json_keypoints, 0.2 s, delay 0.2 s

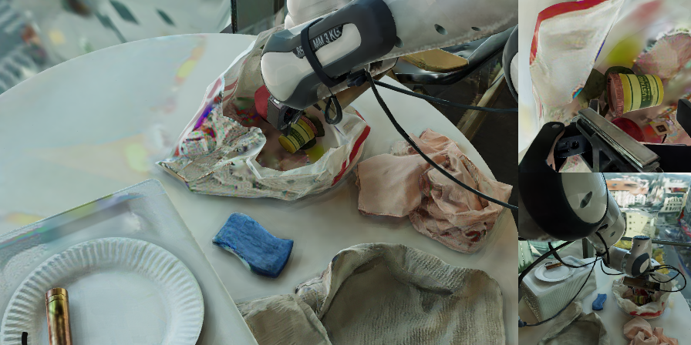R 755 -147 78, 16 -9 -98, 2 100 -9, 76. Camera 216 475 846, 48 -47 -74, -70 -72 0
{"arm": {"points": [736.4, -136.0, 195.6, 754.3, -194.5, 81.8, 756.4, -99.4, 73.3]}}

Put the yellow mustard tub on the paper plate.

{"arm": {"points": [743.6, -134.2, 154.9, 761.4, -195.8, 42.7, 765.2, -100.6, 32.0]}}
